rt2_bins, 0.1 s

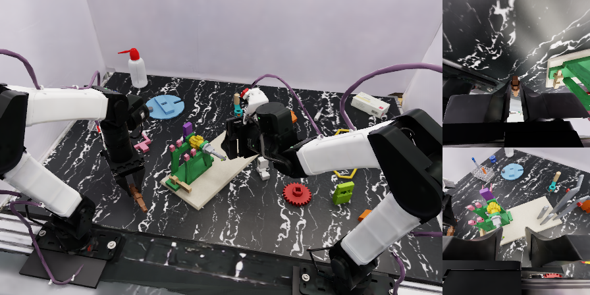R 283 -16 133, 68 65 -34, 65 -75 -12, 55. L 145 222 56, -1 0 -100, 66 -75 -1, 19. Camera -351 -97 716, 71 13 -69, 18 -98 0

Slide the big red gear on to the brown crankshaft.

0 125 118 125 123 134 120 97 128 128 128 128 128 128 255
